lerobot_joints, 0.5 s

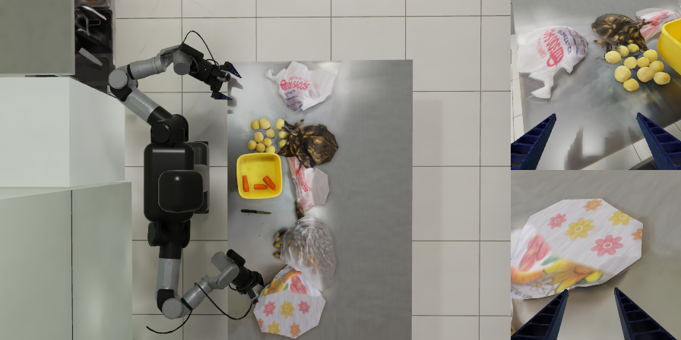R joints 27 -101 -30 -137 -45 82 18, 349 -503 122, 50 -59 -64, -80 -60 -7, 56. L joints 64 50 68 -130 126 52 136, 249 412 160, 76 -33 -56, -38 -93 2, 103. Camera 368 70 1993, -2 -1 -100, 100 0 -2
{"right_j1.pos": 27.3, "right_j2.pos": -100.6, "right_j3.pos": -29.5, "right_j4.pos": -137.4, "right_j5.pos": -45.2, "right_j6.pos": 81.8, "right_j7.pos": 18.0, "right_grip.pos": 54, "left_j1.pos": 64.4, "left_j2.pos": 50.3, "left_j3.pos": 68.2, "left_j4.pos": -129.7, "left_j5.pos": 126.4, "left_j6.pos": 51.7, "left_j7.pos": 136.3, "left_grip.pos": 100}

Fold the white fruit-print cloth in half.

{"right_j1.pos": 48.7, "right_j2.pos": -142.7, "right_j3.pos": -29.7, "right_j4.pos": -105.4, "right_j5.pos": -75.9, "right_j6.pos": 70.3, "right_j7.pos": 51.9, "right_grip.pos": 40, "left_j1.pos": 64.4, "left_j2.pos": 50.3, "left_j3.pos": 68.2, "left_j4.pos": -129.7, "left_j5.pos": 126.4, "left_j6.pos": 51.7, "left_j7.pos": 136.3, "left_grip.pos": 100}
